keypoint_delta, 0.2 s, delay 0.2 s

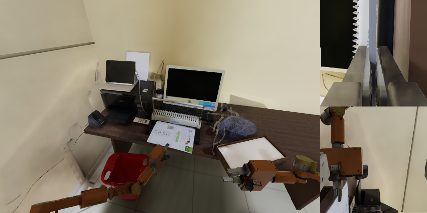R 283 552 305, -100 0 3, 0 -100 0, 57. L 47 663 543, 54 -4 84, 2 100 4, 1. Base. Camera 684, 0 57 82, 100 -1 0

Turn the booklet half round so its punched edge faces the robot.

R500500500500496500500505500 L502491489506493495506502495 B500500500
